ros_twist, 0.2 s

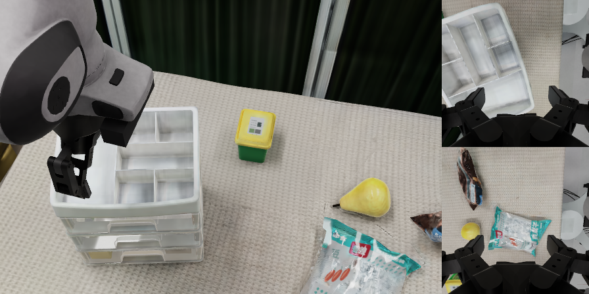R 334 -254 309, 2 1 -100, -100 4 -2, 85. L 329 242 296, -1 2 -100, -100 4 1, 85. Camera 10 -2 869, 55 13 -82, 22 -97 0

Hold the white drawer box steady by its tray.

right_twist: {linear: {x: 0.000, y: 0.000, z: 0.000}, angular: {x: 0.00, y: 0.00, z: 0.00}}
right_gripper: {position: 0.085}
left_twist: {linear: {x: 0.032, y: -0.010, z: 0.018}, angular: {x: -0.11, y: -0.04, z: 0.04}}
left_gripper: {position: 0.085}
